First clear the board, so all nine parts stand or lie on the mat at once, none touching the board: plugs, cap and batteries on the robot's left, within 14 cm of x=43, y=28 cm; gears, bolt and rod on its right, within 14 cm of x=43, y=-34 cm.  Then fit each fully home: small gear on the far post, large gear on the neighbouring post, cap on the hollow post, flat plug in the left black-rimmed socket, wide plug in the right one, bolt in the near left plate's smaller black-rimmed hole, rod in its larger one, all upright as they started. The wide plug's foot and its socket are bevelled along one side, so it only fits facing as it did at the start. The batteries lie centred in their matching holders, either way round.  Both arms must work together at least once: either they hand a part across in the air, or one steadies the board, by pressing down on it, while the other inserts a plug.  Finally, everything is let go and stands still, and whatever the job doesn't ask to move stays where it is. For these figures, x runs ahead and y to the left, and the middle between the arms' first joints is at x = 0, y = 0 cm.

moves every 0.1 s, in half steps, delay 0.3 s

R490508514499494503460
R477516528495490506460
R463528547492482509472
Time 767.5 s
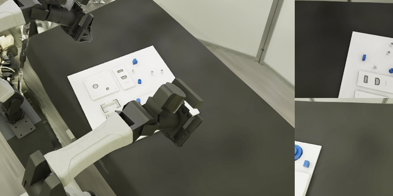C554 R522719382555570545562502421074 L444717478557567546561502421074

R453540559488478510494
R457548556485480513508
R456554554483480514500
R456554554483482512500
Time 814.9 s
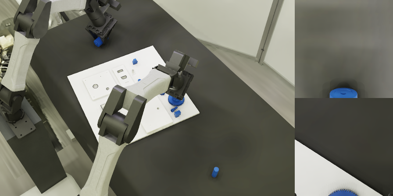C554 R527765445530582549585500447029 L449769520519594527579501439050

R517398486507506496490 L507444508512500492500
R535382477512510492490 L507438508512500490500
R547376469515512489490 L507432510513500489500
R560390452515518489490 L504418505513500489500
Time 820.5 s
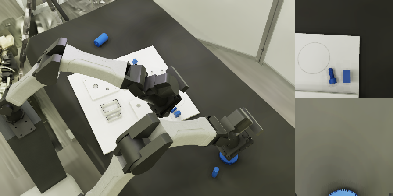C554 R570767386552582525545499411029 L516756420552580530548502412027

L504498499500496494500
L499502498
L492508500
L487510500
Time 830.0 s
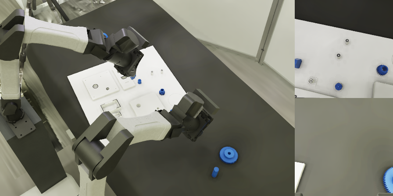C554 R542757402559568543560499420024 L485747458550576541563501422009

R446478534512498490500 L451490538
R447478531512500490500 L451492536501498497491
R444476534512500490500 L447494538499500498492
R430476543513498488500 L433496546500498500491
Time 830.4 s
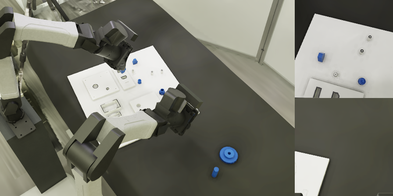C554 R532757409560563549564499423024 L475747466548577543566501425009

R446478534512500490500 L451494536
R456486526512502492500 L452494534501500497491
R459494523512502492500 L447496538499500498491
R450500528512500492500 L434498544498498501491
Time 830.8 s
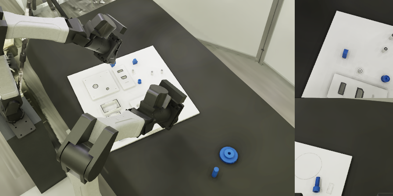C554 R522756415560558554568499426024 L466747473545577544569501428009

R459502521509500495500 L451496536
R478508509506504498500 L451498532500502500491
R494518500502506499500 L443500533500502500491
R497528499500506500500 L431502541498500501491
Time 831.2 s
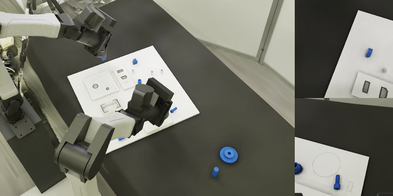C554 R514757420561552559570499429024 L457746481544577546572501431009

R496530499 L449498533
R492526496 L458518526500502500491
R493514498 L457538524
R494508502 L453550525498502501491
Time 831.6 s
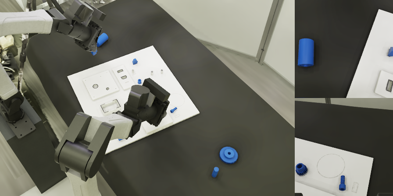C554 R514758421562550560570500428024 L447746489542578547574501433009

R494506502 L464536520
R492508502 L485538505
R494506502 L499542498
R496506499 L498550494
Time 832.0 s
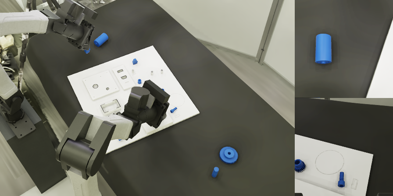C554 R514760421562551560569499428024 L439751494541578548576501435009

L496552493495502504491
L496550493495500504491
L494542495495500504491
L496532495495500504491
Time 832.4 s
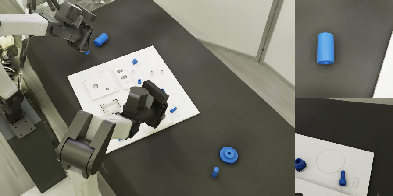C554 R513760421563551559569499427024 L439755495543576549575501433009

L496532495
L497532497
L494538495
L494538494495500504491
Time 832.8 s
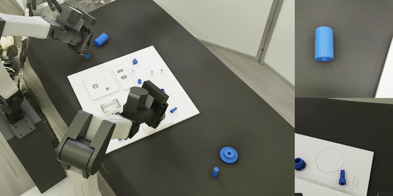C554 R513761421563551559568500427024 L439759495542577548575501433009

L494530494495500504491
L494524495
L497518497
L496518495
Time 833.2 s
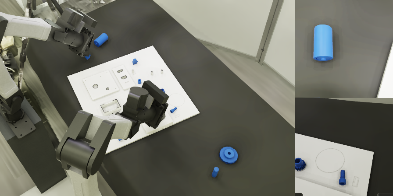C554 R513761421563551559568500427024 L439761495542577548575501433009

L497518497
L497518497
L496516495
L497510497
hold
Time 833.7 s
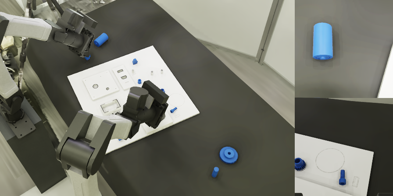C554 R513761421563551559568500427024 L439762495542577548575501433009

hold
hold
hold
R514500512499500503500
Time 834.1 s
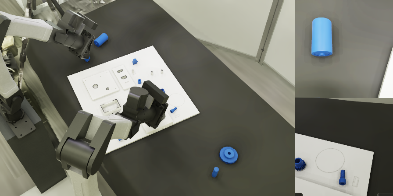C554 R513761421563551559568500427024 L438764494541578547575501433009

R527500525497500505500
R545494543497502505500
R556478558501502504500
R557468553503502503500
R549480541
R539494532
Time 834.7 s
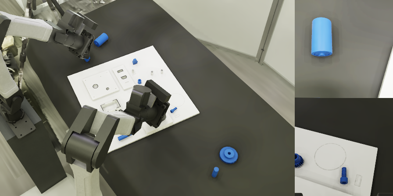C554 R514764424561556556569498427024 L438764494541578547575500433009

R533504525503500503500
R527502521
R524500517
R519500513
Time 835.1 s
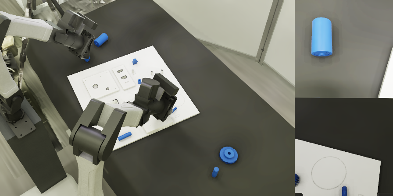C554 R520765429561558555568499426024 L438764494541578547575500433009

R516500512
R516504510
R513510507
R512508505
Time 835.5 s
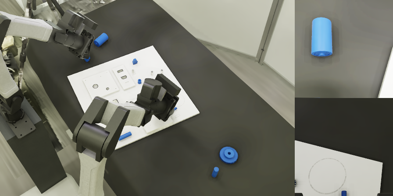C554 R521767430561557555567499426024 L438764494541578547575500433009

R511506503
R509506501
R509506501
R509506501
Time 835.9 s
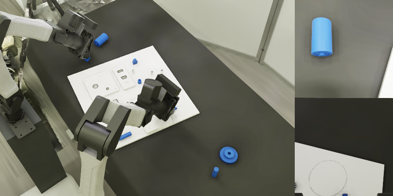C554 R522767431562556555567500426024 L438764494541578547575500433009

R509506501
R509504501
R506504500
R504502501
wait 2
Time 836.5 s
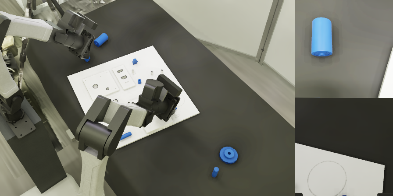C554 R523768431561556556567500426024 L438764494541578547575500433009

hold
R500498500500500500476
R500498500500500500476
R501498497499502498490
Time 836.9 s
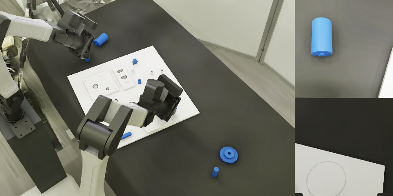C554 R523768431561557556567501426024 L438764494541578547575500433009

R501498497499502498490
R503498497499502498490
R503498497
R501498497
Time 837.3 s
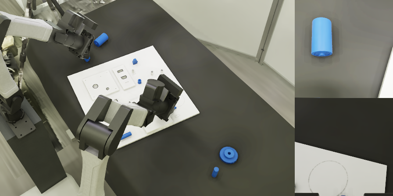C554 R522768431560557556568501427009 L438764494541578547575500433009

R503498497
R503498497
hold
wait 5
R499490503 L500498500500500500519
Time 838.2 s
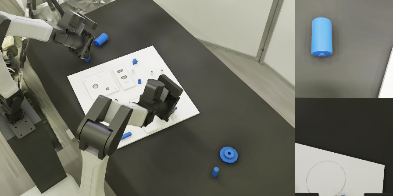C554 R523768431561557555567500426009 L438764494541578547575500433009

R499484504504498499490 L500498500502500499519
R502472506505498496490 L501492502502500499518
R502462508507498496490 L501488502503500497500
R502438506507498496490 L503480501505500496500
R502414506507498496490 L503470503506500494500
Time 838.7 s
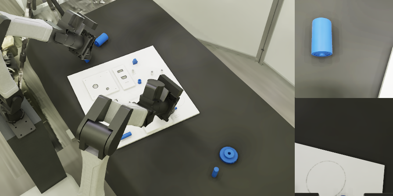C554 R523768431561557555567500426009 L439764494542578547575500433030

R504388501506492500490 L504460505510500493500
R510368499505486503490 L506450506512500490500
R513376508513486500490 L504456505512500490500
R514398506509476503490 L494446494508500493500
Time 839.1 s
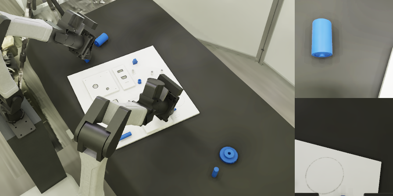C554 R522767428559561553567498426009 L439763494542577547575501433029

R506434492499466511490 L484436482505500496500
R503456482494464514490 L494440456501504497500
R503452489497464511490 L517446440503506497500
R502446499500464508490 L530456430502508499500
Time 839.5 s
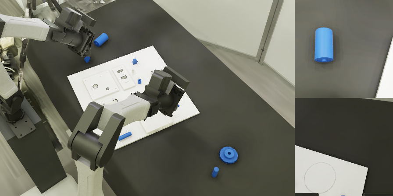C554 R524756424554567552570498429009 L438758494543575549575501433029

R503446501500464506490 L532468423498506501500
R504452499499466504490 L527474426498502501500
R505460496497468505490 L530474428500500500500
R503468503501474504490 L522474451
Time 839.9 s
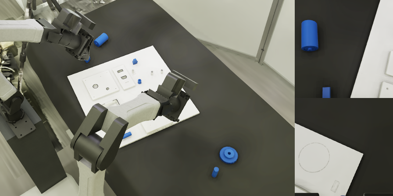C554 R525756417539578549579499439009 L440754483545578544570500429029

R505474503499474504490 L522474449501498497500
R505482494494474506490 L522474443500498500500
R507486489490472507490 L529474426498502501500
R510484499497476503490 L529468451
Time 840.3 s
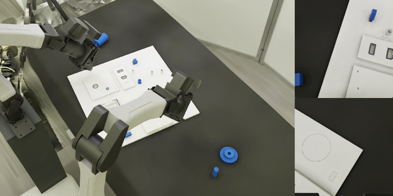C554 R525753413530582549586499449009 L444754471544581539566500425029

R511482501499476503490 L532464454502496493500
R506484494495474504490 L533466446503498495500
R509486489491474505490 L539468429499500498500
R511486496496478501490 L532470450
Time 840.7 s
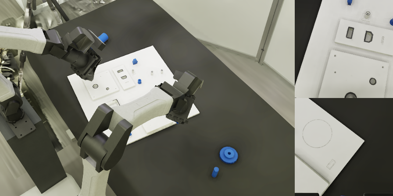C554 R525753409521588544591500458009 L446755459542584534563500422029

R514486498496478501490 L533476452499496496500
R510486493492476502490 L530480442500498500500
R513486488490474503491 L535482426498502501500
R513488496496480499490 L533480446
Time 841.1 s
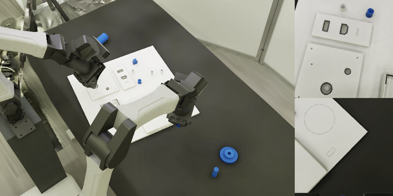C554 R526753404513592538594500467009 L449753448541586531560500420029

R515488495496480499490 L534478447497498499500
R513488489492478500490 L533480439498498501500
R515490483487476500491 L539480423496502499500
R518490490492480496490 L532480442
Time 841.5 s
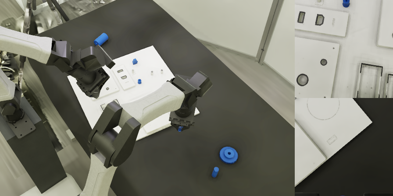C554 R526752400506595530597501477009 L453753437539588528557501418029

R520490490492480494490 L530480442497498499500
R518490484488480495490 L532480435498500501500
R520492477484478497490 L539482418496502501500
R520494485490482495490 L533482439
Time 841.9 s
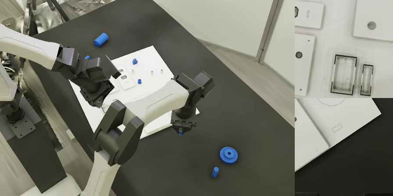C554 R526752397500597523599503487009 L456753427537590524554501416029

R522494485489482493491 L531482440497500497500
R521490479486480494491 L531482433496502499500
R521490474484478495491 L536484415496504501500
R520492485489482493490 L530484434
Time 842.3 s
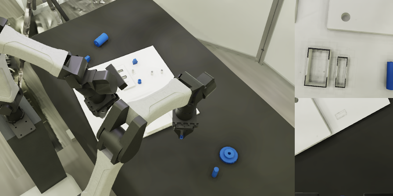C554 R527752393498599515600503496009 L460753416534592521551501414029

R521494479487480492491 L528496435496502499500
R520494471481476491491 L529506432494502502500
R518494471481478493491 L528510435494502502500
R521496466477474493491 L517520453
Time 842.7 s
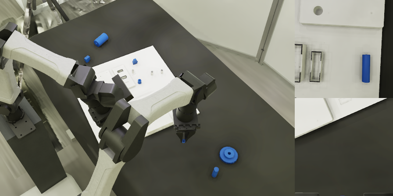C554 R528752388498600506600502506009 L464753405532593519548501412029

R522496462474470489491 L509524474
R524496455469464487491 L510514484
R519498448467462487491 L499512490
R513498441464462486491 L491512492
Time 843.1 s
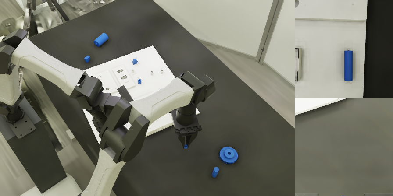C554 R530751383500600494599501517009 L467757398530594517546501411029

R513490441465462484491 L489510493
R519480446471460480491 L491510492
R522470451473460475490 L491510492
R518492463478464477491 L494506494
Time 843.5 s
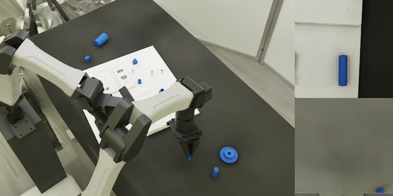C554 R532754373505597475594504533009 L468757397532593516547499412029

R513514475484472482491 L494504495
R507528483488478487491
R501516491493484490491
R500512500498490492491
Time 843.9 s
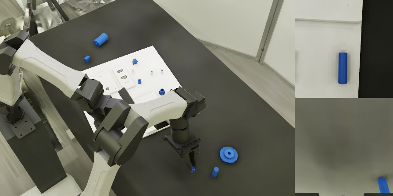C554 R535756364519591464587501548009 L468758397531594516547500412029

R500510508500492494491
R499514511503494495491
R497516509
R494518506
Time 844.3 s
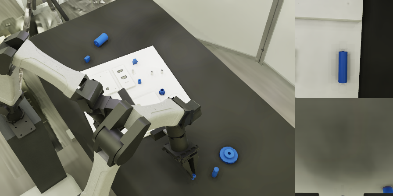C554 R536762362524589460584501554009 L467758396531594516547500412029

R494518506
R494520506
R494522508
R494526506
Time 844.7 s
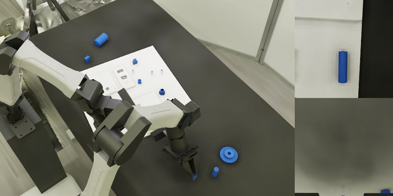C554 R536763362526588461584499555009 L467758396531594516547500412029

R494520506
R491514505
R494510506
R494508506
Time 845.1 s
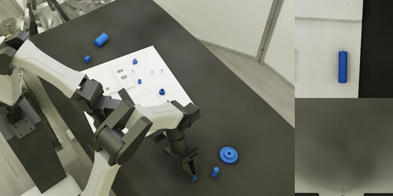C554 R537766362526588461584499555009 L467758396531594516547500412029

R494508506
R494508506
R494506506
R495504506
R499502503
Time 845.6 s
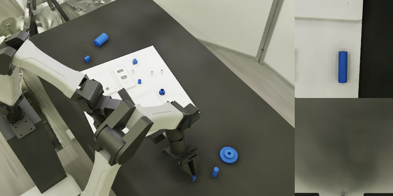C554 R536766362526588461583499555009 L467758396531594516547500412029

hold
hold
hold
L515502508
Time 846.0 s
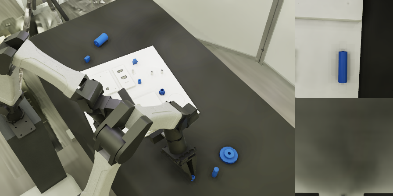C554 R536767363527588462583499556009 L467758396531594516547500412029

L531502518
L551504528
L567500533
L571492532
L555486521500502494500
L542494514501504496500
L537502509
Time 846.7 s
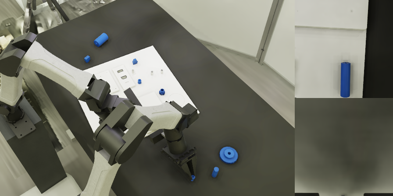C554 R536767363527588462583499556009 L472761400528594517548501412029

L535508512
L533508513
L529500512
L526498509498500494500
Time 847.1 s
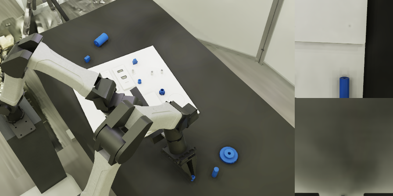C554 R536767363527588462583499556009 L476763402528594517546502411029

L523502507
L519508509
L513512508
L507512510
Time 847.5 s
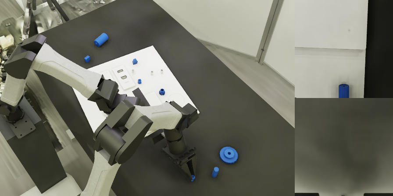C554 R536767363527588462583499556009 L478765402530594517546501411029

L504510511
L504508511
L504508511
L504508511
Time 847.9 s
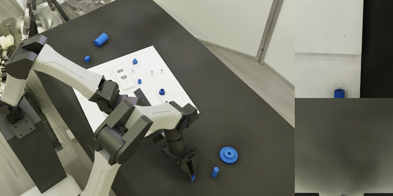C554 R536767363527588462583499556009 L479765402531594516546500411029

L504508511
L503506510
L502502506
hold
hold
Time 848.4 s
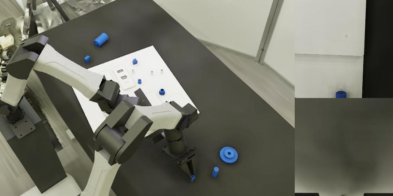C554 R536767363527589462583499556009 L479766403531594516546500411029

hold
L502496499500498500472
L502496499499498498472
L502494499499498498487
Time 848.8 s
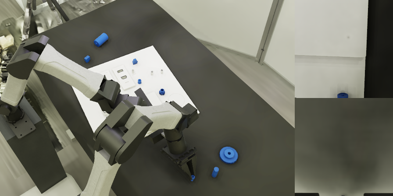C554 R536767363527589462583499556009 L480767403530594516546501411029

L502496499500500500490
L502496499500500500490
L502496499499500498490
L502496499
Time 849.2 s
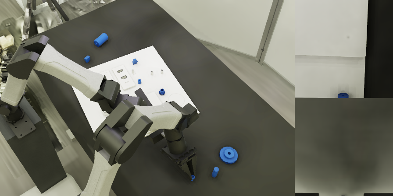C554 R536767363527589462583499556009 L480767403531594516546500411011

L502496499
L500496500
L502496499
L500496500
L500496500
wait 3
R501500502500500500519 L500490500
R501498502500500500519 L502482499499500496490
R501494502502500499517 L506472498498500492490
R503488503503500497500 L506462498497500490490
R504480505505500494500 L504438501499500490490
R506472506506500494500 L504418505500500492490
R506464506510500491500 L504412526500498494490
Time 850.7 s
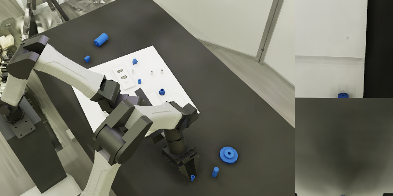C554 R536767363526589462583499556028 L480766403531594516546500411011

R509458508511500488500 L516406545498496488490
R509454508511500488500 L516410558498496488490
R503452510508500491500 L511430570499496490490
R499446511506500494500 L511452574499498490490
